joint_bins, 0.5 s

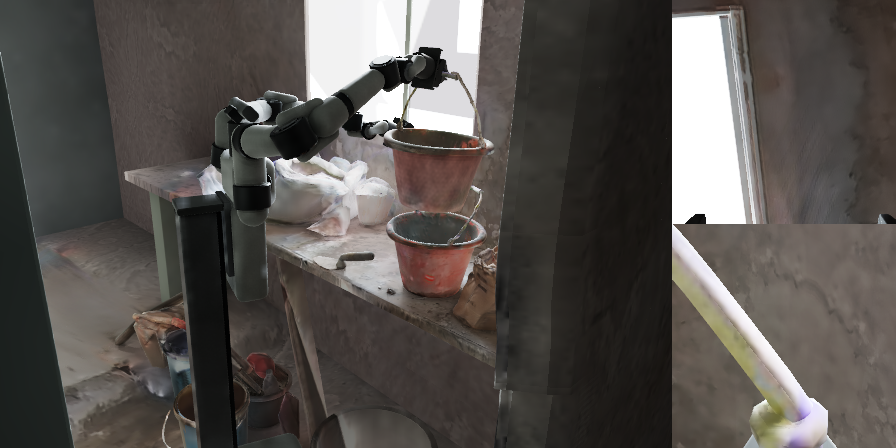R joints -91 79 -44 -106 18 -1 -40, 493 -201 661, 87 40 -28, 26 11 96, 14. L joints -84 47 -68 -101 6 47 -18, 620 163 401, 90 3 -44, -44 -4 -90, 53. Camera -366 -1569 827, 35 87 -34, 93 -38 0

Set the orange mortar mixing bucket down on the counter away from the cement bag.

123 117 123 108 129 144 140 0 121 154 125 122 134 126 121 152
